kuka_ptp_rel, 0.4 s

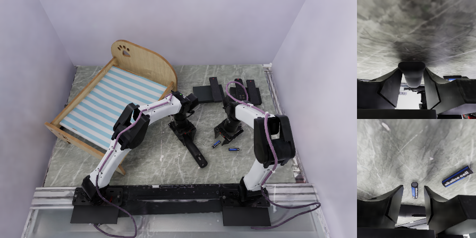R joints 10 100 57 -46 1 61, 265 -229 22, 2 -1 -100, -78 -63 -1, 41. L joints -45 140 114 -67 13 -77, 262 -68 14, -20 -13 -97, 53 -85 1, 41. Camera -168 -15 958, 50 -1 -86, 1 -100 2

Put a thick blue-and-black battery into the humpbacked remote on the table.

R: PTP_REL {A1 0.19, A2 1.09, A3 -0.29, A4 0.31, A5 0.63, A6 0.20}
R: GRIP(40.4)
L: PTP_REL {A1 0.12, A2 0.09, A3 -0.30, A4 0.36, A5 -0.01, A6 0.13}
L: GRIP(0.0)
